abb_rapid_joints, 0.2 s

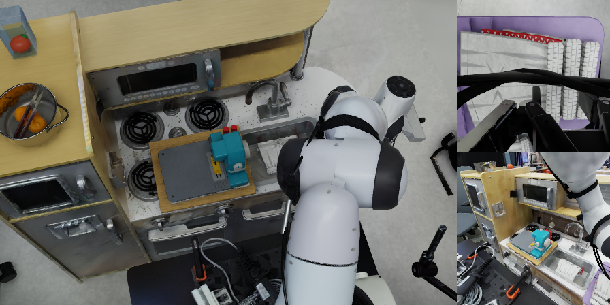R joints -18 60 -18 -91 28 145 -139, 541 -375 72, -1 0 -100, -100 3 1, 42. Camera -21 131 1462, 41 -8 -91, -19 -98 0
MoveAbsJ [-17.8,59.5,-18.0,-91.4,27.8,145.5,-139.2], vmax, fine, tool0;
g_MoveTo 42.2;

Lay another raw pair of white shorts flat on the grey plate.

MoveAbsJ [-18.8,62.6,-16.8,-89.2,28.6,147.1,-139.6], vmax, fine, tool0;
g_MoveTo 42.0;
